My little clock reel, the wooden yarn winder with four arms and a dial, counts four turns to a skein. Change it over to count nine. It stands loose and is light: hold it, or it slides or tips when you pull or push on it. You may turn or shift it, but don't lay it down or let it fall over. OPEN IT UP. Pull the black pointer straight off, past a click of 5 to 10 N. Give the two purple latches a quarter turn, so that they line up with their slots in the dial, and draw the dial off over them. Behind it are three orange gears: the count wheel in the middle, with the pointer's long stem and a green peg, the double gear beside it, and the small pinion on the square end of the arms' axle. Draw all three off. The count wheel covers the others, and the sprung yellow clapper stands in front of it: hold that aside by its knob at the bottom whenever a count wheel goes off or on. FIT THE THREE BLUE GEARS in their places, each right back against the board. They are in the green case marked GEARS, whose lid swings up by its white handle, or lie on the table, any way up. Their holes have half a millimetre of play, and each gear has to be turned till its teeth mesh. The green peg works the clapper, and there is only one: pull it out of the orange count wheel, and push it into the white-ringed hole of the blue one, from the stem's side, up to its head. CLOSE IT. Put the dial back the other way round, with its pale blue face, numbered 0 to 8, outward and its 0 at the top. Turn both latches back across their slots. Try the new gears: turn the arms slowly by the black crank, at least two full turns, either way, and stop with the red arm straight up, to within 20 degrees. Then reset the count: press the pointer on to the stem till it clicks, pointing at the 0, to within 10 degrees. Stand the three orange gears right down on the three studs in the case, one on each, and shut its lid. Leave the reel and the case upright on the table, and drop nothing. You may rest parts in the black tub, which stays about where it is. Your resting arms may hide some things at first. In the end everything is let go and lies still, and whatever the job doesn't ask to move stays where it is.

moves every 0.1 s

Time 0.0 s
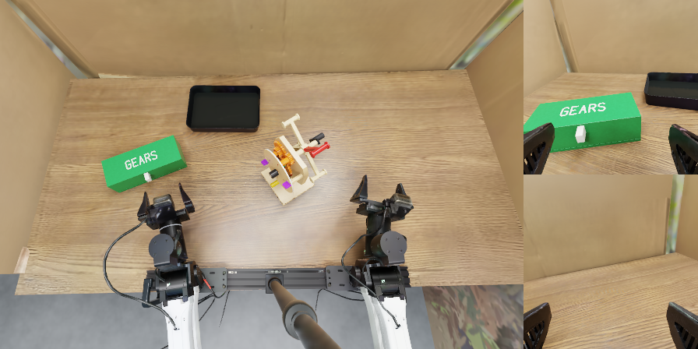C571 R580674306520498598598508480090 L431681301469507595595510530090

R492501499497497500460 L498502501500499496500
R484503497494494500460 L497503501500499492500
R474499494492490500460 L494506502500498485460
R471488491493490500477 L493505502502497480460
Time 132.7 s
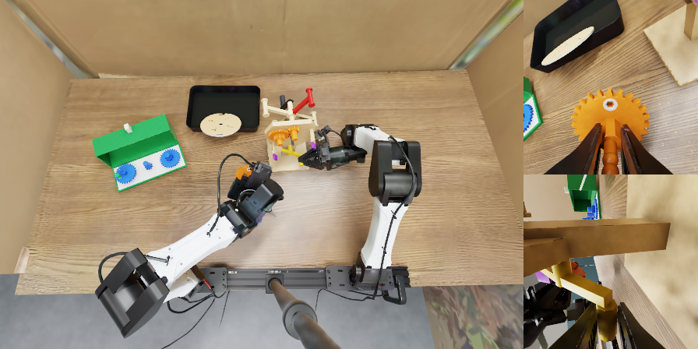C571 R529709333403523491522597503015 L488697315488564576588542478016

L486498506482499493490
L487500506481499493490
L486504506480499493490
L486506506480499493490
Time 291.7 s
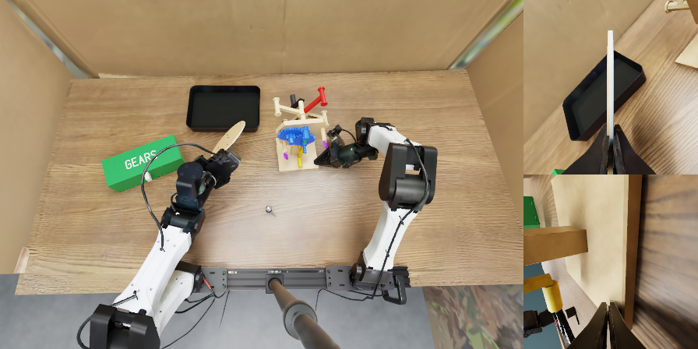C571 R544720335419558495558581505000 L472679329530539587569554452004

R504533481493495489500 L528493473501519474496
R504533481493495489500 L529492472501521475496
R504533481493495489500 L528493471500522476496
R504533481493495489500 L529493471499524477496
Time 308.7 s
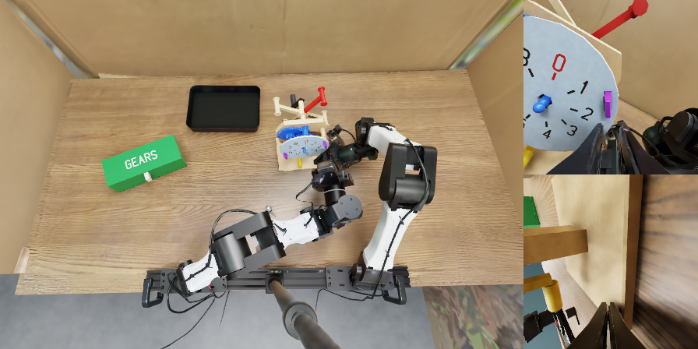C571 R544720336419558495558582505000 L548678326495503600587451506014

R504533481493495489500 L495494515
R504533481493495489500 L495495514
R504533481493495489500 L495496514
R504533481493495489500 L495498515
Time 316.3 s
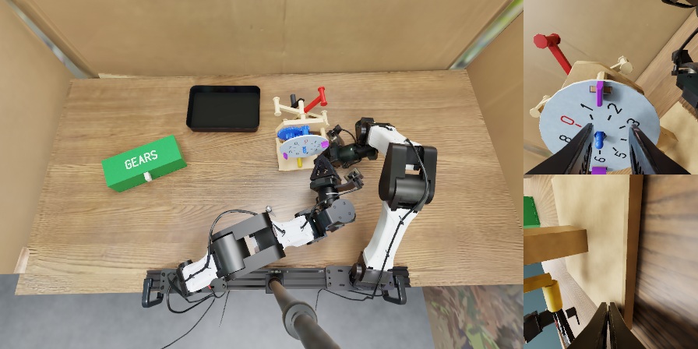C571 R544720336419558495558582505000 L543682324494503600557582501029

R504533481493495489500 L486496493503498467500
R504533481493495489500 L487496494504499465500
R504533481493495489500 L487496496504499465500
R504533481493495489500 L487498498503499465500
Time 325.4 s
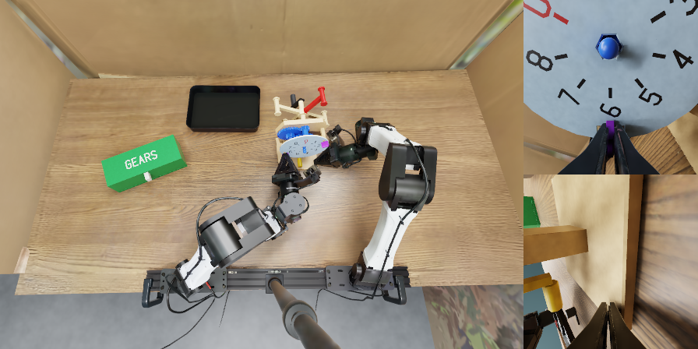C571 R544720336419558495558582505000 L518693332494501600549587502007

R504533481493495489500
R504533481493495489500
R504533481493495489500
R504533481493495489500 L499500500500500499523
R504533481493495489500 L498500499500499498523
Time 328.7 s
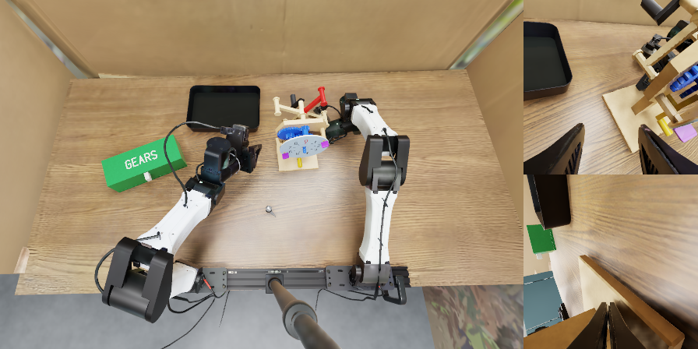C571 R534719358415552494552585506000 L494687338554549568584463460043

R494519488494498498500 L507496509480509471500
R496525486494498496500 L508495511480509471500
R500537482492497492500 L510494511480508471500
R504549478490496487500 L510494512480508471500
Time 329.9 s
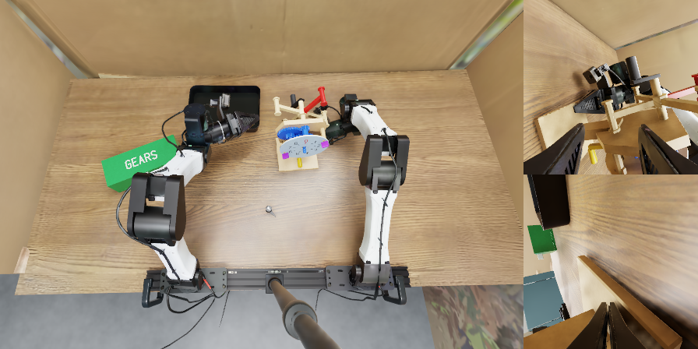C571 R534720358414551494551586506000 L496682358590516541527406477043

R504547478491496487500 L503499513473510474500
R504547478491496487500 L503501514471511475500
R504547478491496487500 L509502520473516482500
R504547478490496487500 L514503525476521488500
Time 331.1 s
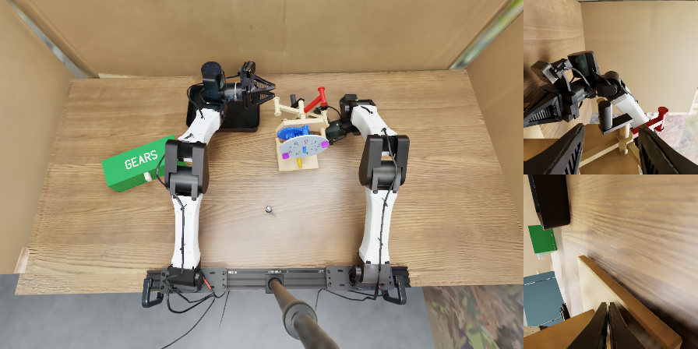C571 R534720358414551494551586506000 L510677379600500500500400498043

R504547478491496487500 L517509497495509500500
R504547478491496487500 L513509496494507500500
R504547478490496487500 L511509495495506500500
R504547478490496487500 L511510496494506500500
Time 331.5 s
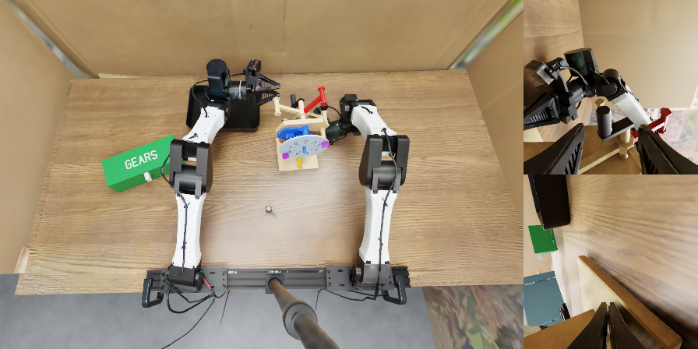C571 R534720358414551494551586506000 L513677379600500497500400498043

R504547478491496487500 L512509496494506500500
R504547478491496487500 L514510496493506501500
R504547478491496487500 L513510495493506501500
R504547478491496487500 L510509495496506500500
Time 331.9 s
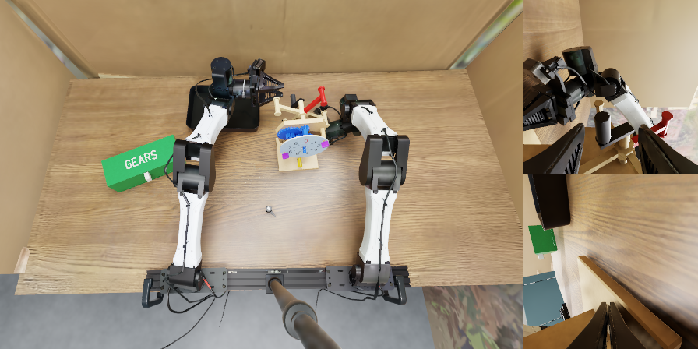C571 R534720358414551494551586506000 L517677379600500494500400499043

R504547478491496487500 L506509495496505500500
R504547478491496487500 L504511496494504501500
R504547478491496487500 L504511496493504501500
R504547478490496487500 L504509496496504500500
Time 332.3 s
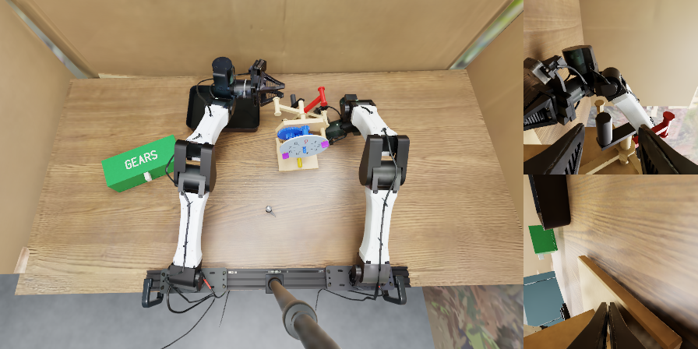C571 R534720358414551494551586506000 L517677379600500493500400499043

R504547478491496487500 L504508496497504500500
R504547478491496487500 L503509496494503501500
R504547478491496487500 L503506497495502501500
R504547478491496487500 L501501498
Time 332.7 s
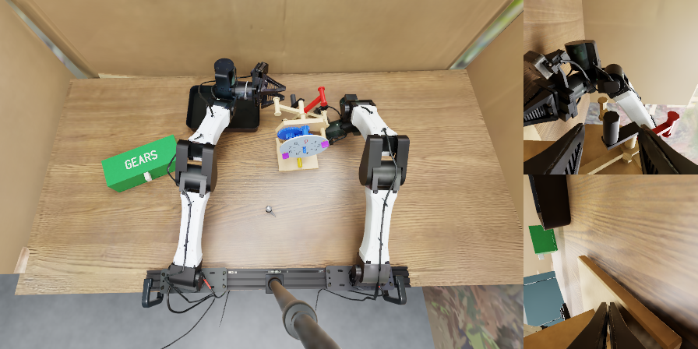C571 R534720358414551494551586506000 L518679378600500491500400504043

R504547478491496487500
R504547478490496487500
R504547478490496487500
R504547478491496487500
R504547478491496487500 L506500497
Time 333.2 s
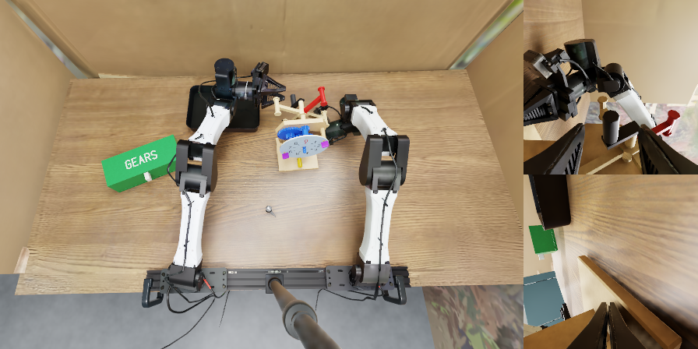C571 R534720358414551494551586506000 L518679378599500490500400503043

R504547478491496487500 L511500495
R504547478490496487500 L511500494
R504547478490496487500 L511501494
R504547478491496487500 L509502496
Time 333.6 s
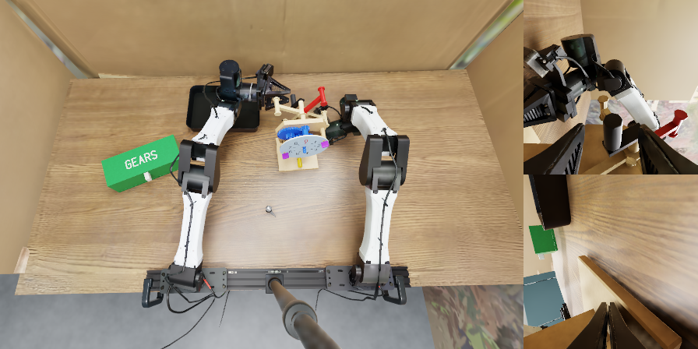C571 R534720358414551494550586506000 L522680375599500487500400502043

R504547478491496487500 L508499497499497500500
R504547478491496487500 L506497497499497500500
R504547478491496487500 L507497498497497500500
R504547478490496487500 L508495499497497500500
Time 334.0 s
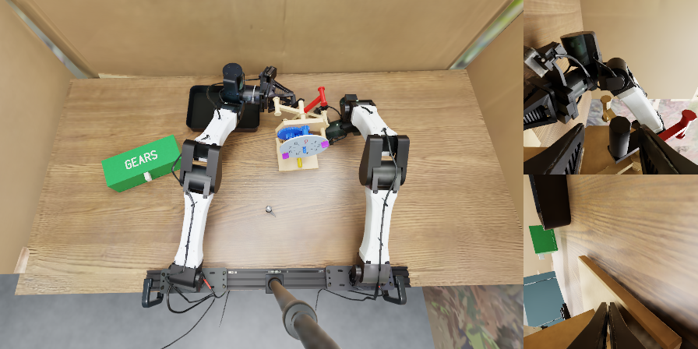C571 R534720358414551494550586506000 L524681374599499487500400500043

R504547478491496487500 L508494499498497501500
R504547478491496487500 L506495500497496501500
R504547478491496487500 L503493501500496500500
R504547478491496487500 L500491502501496500500
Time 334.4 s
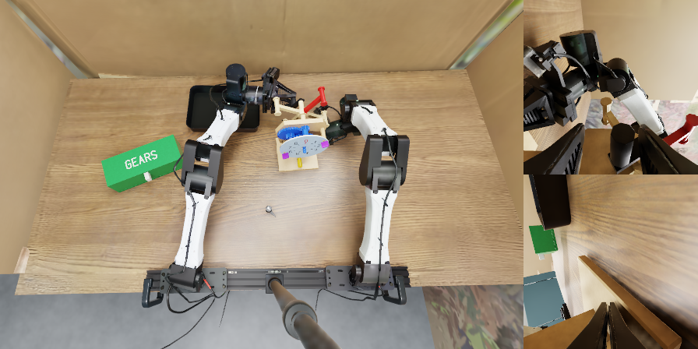C571 R534720358414551494550586506000 L526681374599500487500400502043

R504547478490496486500 L500493501499497500500
R504547478491496486500 L500493501499497500500
R504547478491496487500 L500493501499497500500
R504547478491496487500 L499492501499497500500
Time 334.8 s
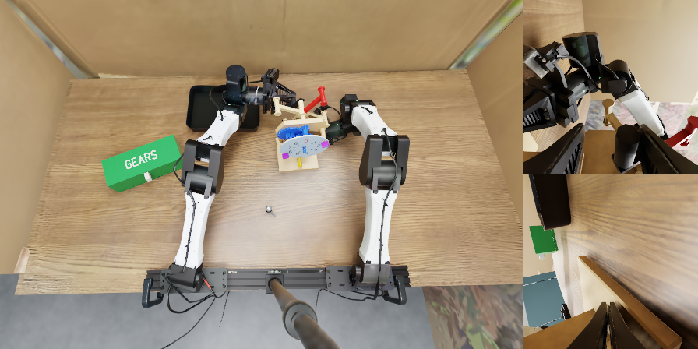C571 R534720358414551494550586505000 L526682374599500488500400503043

R504547478491496486500 L499490500
R504547478491496486500 L499489500
R504547478491495486500 L500490500
R504547478491495486500 L500493500
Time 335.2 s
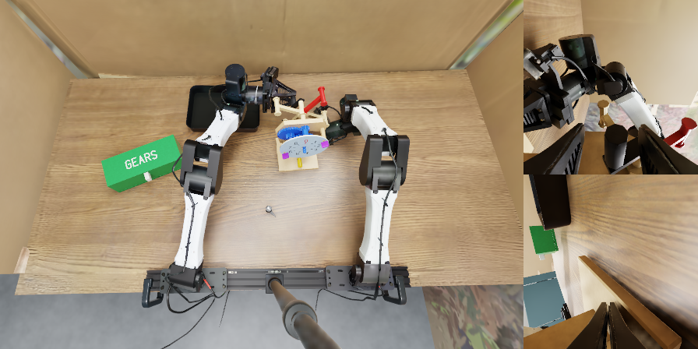C571 R534720358414551494550586505000 L526680374599500490500400503043

R504547478491495486500 L500498500
R504547479491495486500
R504547479491495486500
R504547479491495486500 L500500500500500500495
R504547479492495486500 L500499500500500500495
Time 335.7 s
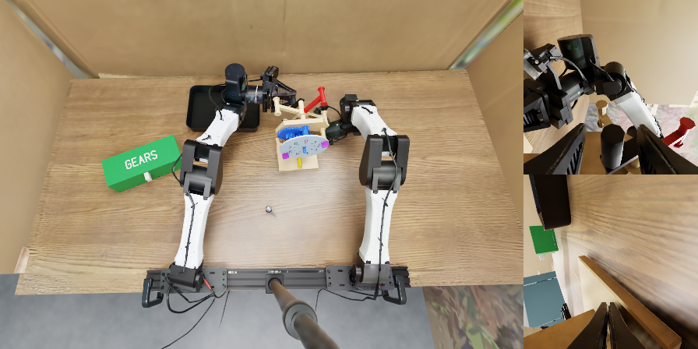C571 R534720358414551494550586505000 L526679374599500490500400503040

R504547479492495486500 L500499500500500500490
R504547479491495486500 L500499500500500500490
R504547478491495486500 L500499500500500500490
R504547479491495486500 L500499500501500500490
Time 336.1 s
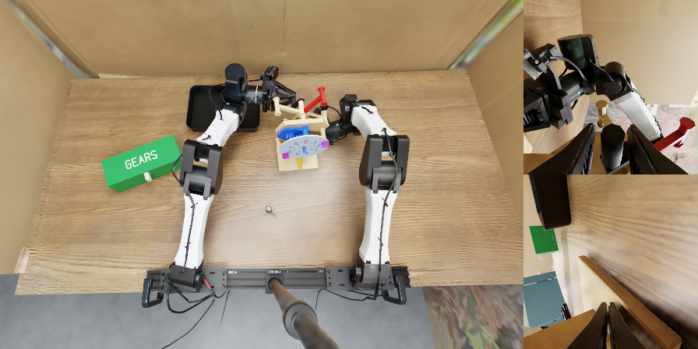C571 R534720358414551494550586505000 L526679374599500490500400503025

R504547479491495486500 L500499500500500500490
R504547479491495486500 L500499500501500500490
R504547479492495486500 L500499500500500500490
R504547479492495486500 L500500500500500500491
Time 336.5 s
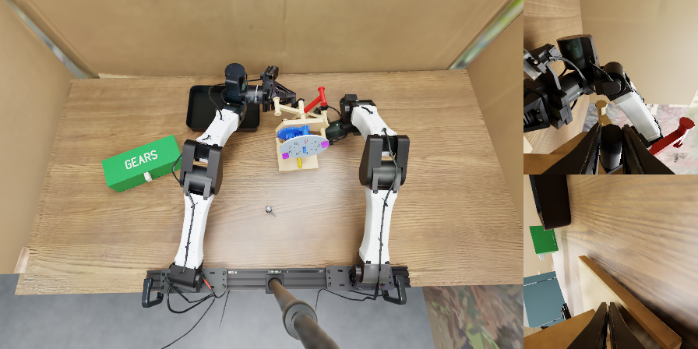C571 R534720358414551494550586505000 L526679374599500490500400503018

R504547479491495486500 L500500500500500500495
R504547478491495486500 L505502500500500500495
R504547479491495486500 L511503501500500500495
R504547479491495486500 L516502502500500500505
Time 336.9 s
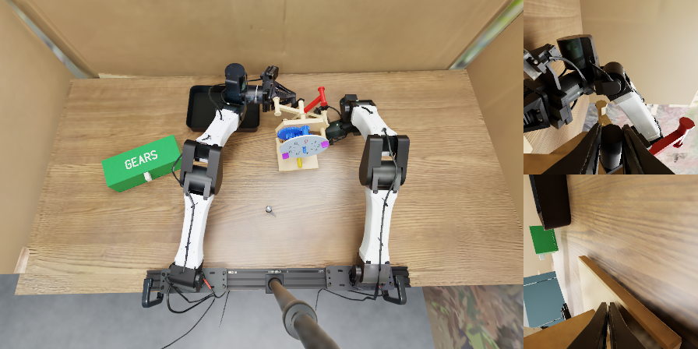C571 R534720358414551494550586505000 L526679374599500490500400503018

R504547479492495486500 L521501502
R504547479492495486500 L525498502
R504547478491495486500 L529497502
R504548478491495486500 L529494502
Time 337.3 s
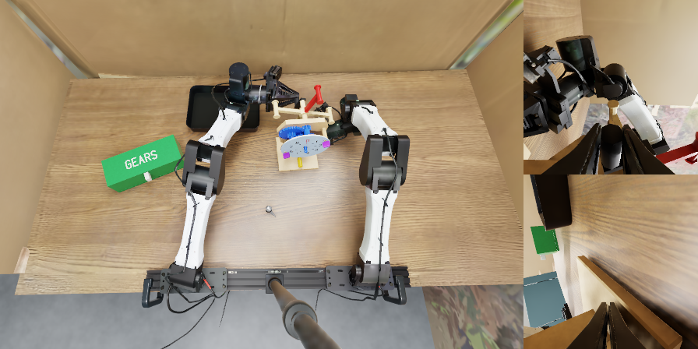C571 R534719358414550494550587505000 L529680374599500490501400503018

R504548478491495486500 L528490502
R504548478491495486500 L525484502
R504547479491495486500 L518480502
R505547479491495486500 L509483502
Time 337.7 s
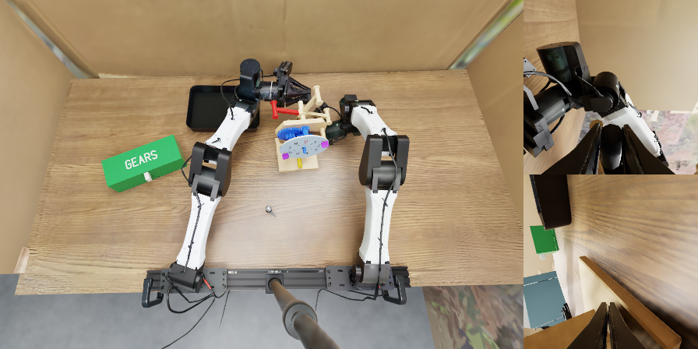C571 R533720358414550494550587505000 L537674375600500492500400502018

R505547479492495486500 L503488501
R505547480492495486500 L500490501
R505547479492495486500 L499489501
R505547479492495486500 L497487501
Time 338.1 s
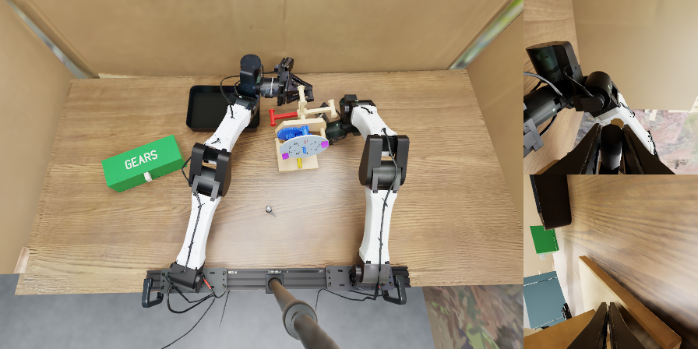C571 R533720358414550494550587505000 L537671375600500491501400502018

R505547479491495486500 L495484501
R505547479491495486500 L492482500
R505547479492495486500 L489479500
R505547480492495486500 L487479499
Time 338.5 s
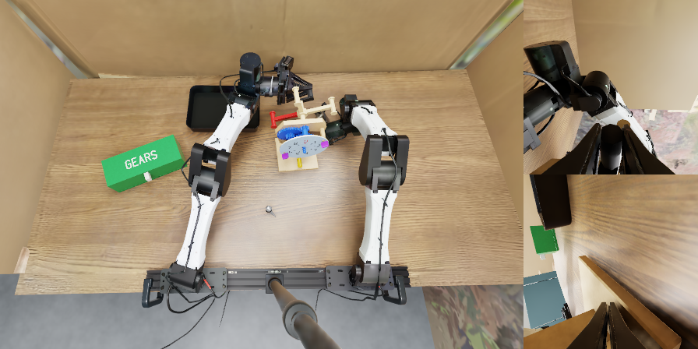C571 R533720358414550494550587505000 L537670375600501491501400502018

R505547479492495486500 L484480498
R505547479492495486500 L484483498
R505547479491495486500 L483488498
R505547479491495486500 L484492498
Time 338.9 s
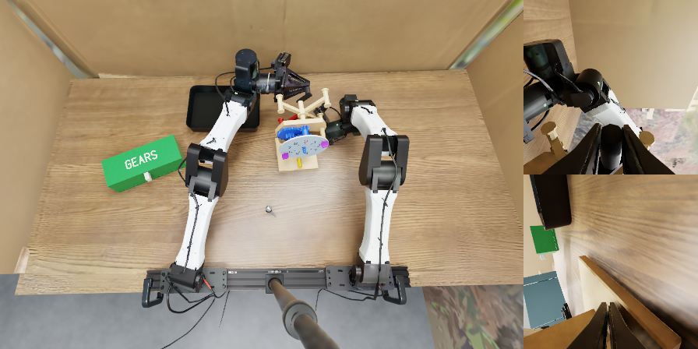C571 R533720358414550494550587505000 L535666375600500491500400502018

R505547479492495486500 L483494498
R505547480492495486500 L485497499
R505547479492495486500 L487498499
R505547479492495486500 L489499499
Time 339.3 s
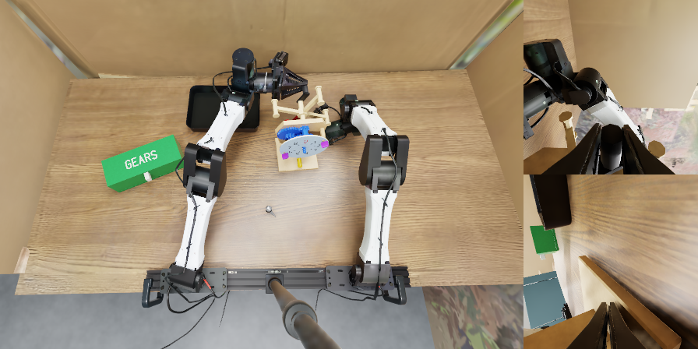C571 R533720358414550494550587505000 L533665375600500492500400502018

R505547479491495486500 L489499499
R505547479491495486500 L490499499
R505547479492495486500 L490499499
R505547480492495486500 L490499499
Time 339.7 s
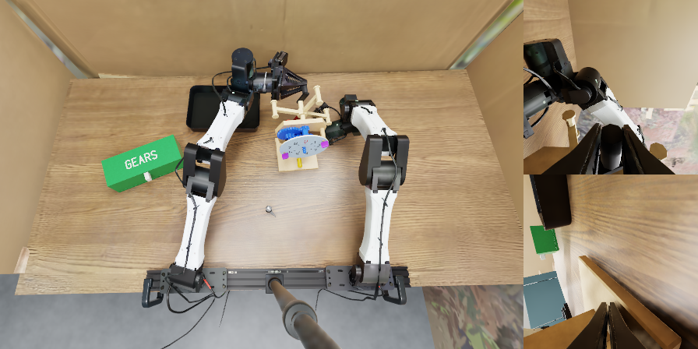C571 R533720358414550494550587505000 L532665375600500491500400502018

R505547479492495486500 L491500499
R505547479492495486500 L493500499
R505547479492495486500 L496501500
R505547479491495486500
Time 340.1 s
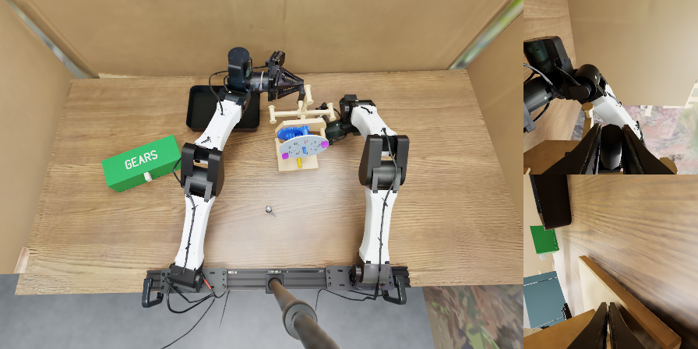C571 R533720358414550494550587505000 L530664374600500490500400502018

R505547479491495486500
R505547479492495486500
R505547480492495486500
R505547479492495486500
R505547479492495486500
R505547479492495486500
R505547479492495486500
R505547479492495486500
R505547479492495486500
R505547479491495486500 L496503500
R505547479491495486500 L490504499
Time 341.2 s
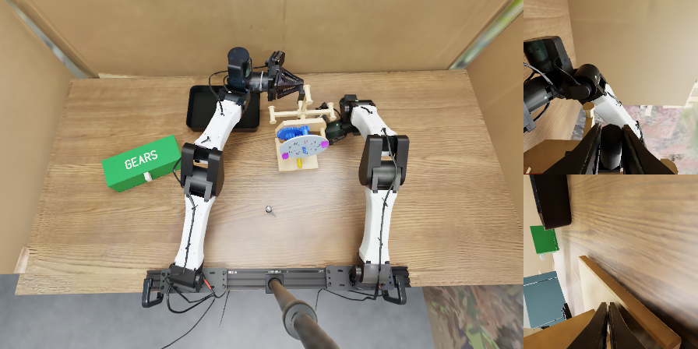C571 R533720358414550494550587505000 L529664374600500490500400502018

R505547479492495486500 L486507499
R505547480492495486500 L484510499
R505547479492495486500 L486513499
R505547479492495486500 L488515499
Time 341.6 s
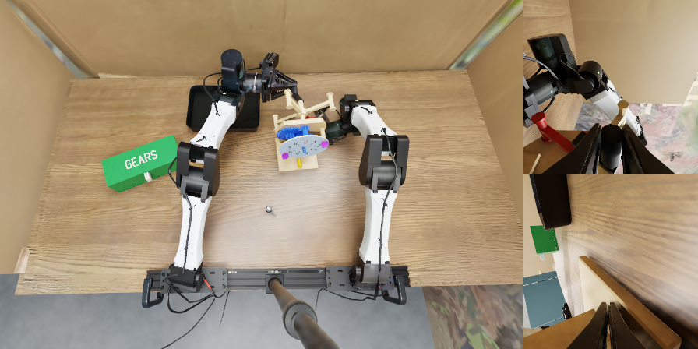C571 R533720358414550494550587505000 L525666374599499490500400502018

R505547479492495486500 L491518500
R505547479491495486500 L494519500
R505547479492495486500 L497521500
R505547479492495486500 L500523500
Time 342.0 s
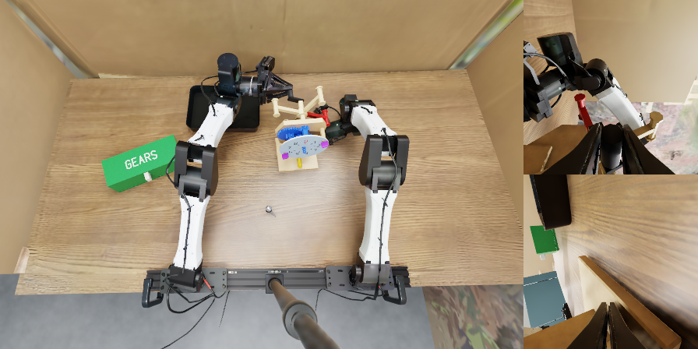C571 R533720358414550494550587505000 L522669374599499490500400502018

R505547479492495486500 L503525501
R505547479492495486500 L506527501
R505547479492495486500 L510530501
R505547479492495486500 L513534501
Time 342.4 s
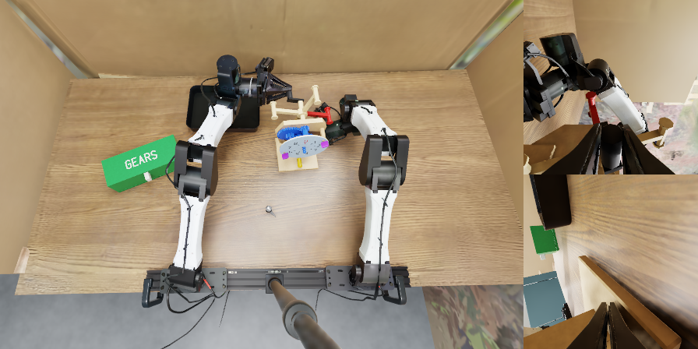C571 R533720358414550494550587505000 L522670374599499490499400502018

R505547479492495486500 L516536502
R505547479492495486500 L519538503
R505547479492495486500 L524538504
R505547479492495486500 L529537504
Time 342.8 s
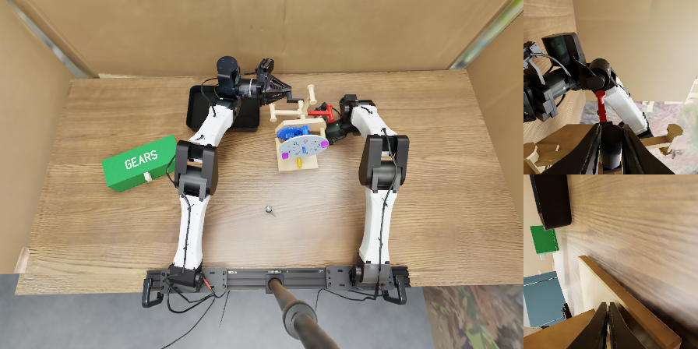C571 R533720358414550494550587505000 L522672374599499489499400502018

R505547479491495486500 L534533503
R505547478491495486500 L539527503
R505547479492495486500 L542520503
R505548479492495486500 L544515502
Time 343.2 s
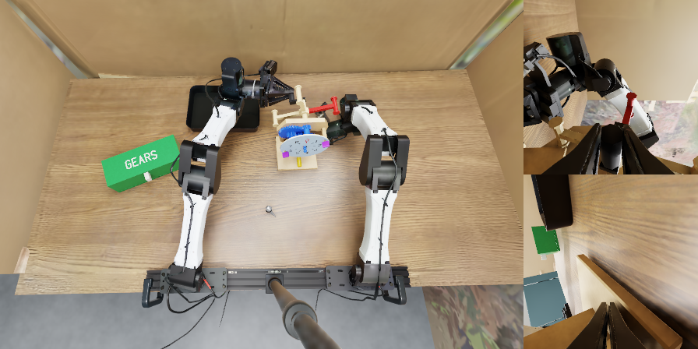C571 R533719359413550494549587505000 L524674374599499488499400502018

R505548478491495485500 L544511502
R504549478491495485500 L543509502
R504550478492495484500 L540506502
R504551477492494483500 L538504501
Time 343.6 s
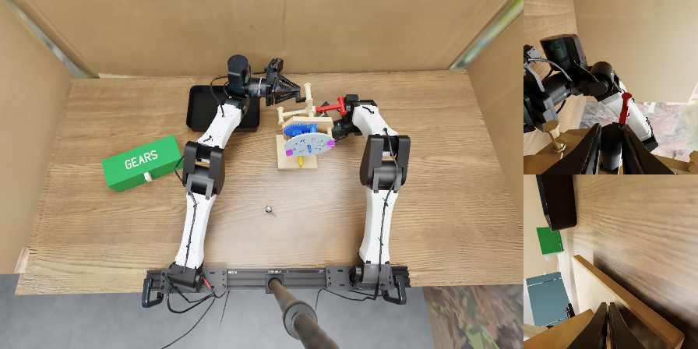C571 R534718359412548495547588504000 L529672375599499487500400502018

R503552477492494483500 L534500501
R503552477492494483500 L532497501
R503553477492494483500 L531502500
R503553477492494483500 L530507500
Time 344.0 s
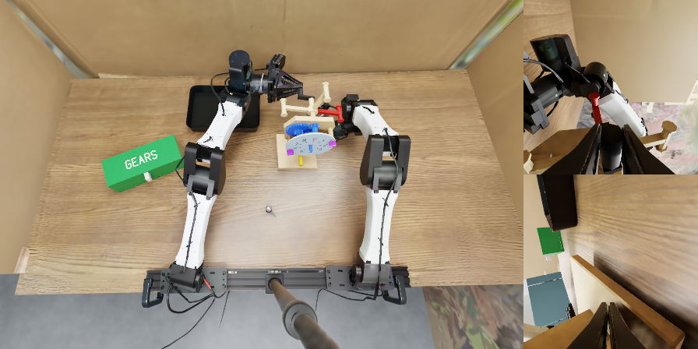C571 R534718359412547495547588504000 L530669375599499487500400502018

R503553477492494483500 L529511501500497501500
R503553477492494483500 L529511500500497501500
R503553477492494483500 L528512500500497500500
R503553477492494483500 L528514500500497500500
